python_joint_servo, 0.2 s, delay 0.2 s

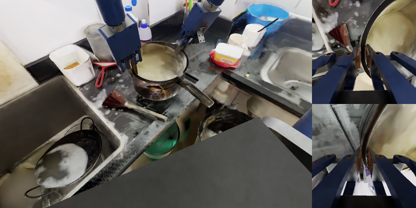R joints 25 9 -124 -74 -72 52, 449 -295 165, 32 23 -92, -21 96 17, 9. L joints -33 94 -46 67 -83 96, 403 -92 168, 20 -13 -97, 22 -96 17, 9. Torso joints 20. Base. Head -21 55. Camera 17 -23 513, 54 -21 -81, -38 -92 -1
right.servo_j([0.429, 0.156, -2.157, -1.299, -1.254, 0.909])
right.gripper.move(0.009)
left.servo_j([-0.569, 1.637, -0.801, 1.161, -1.453, 1.671])
left.gripper.move(0.009)
torso.move(0.020)
base.move(0.000, 0.000, 0.000)
head.move(-0.367, 0.961)

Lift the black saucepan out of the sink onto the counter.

right.gripper.move(0.000)
left.gripper.move(0.000)
base.move(0.000, -0.020, -0.039)
head.move(-0.366, 0.960)
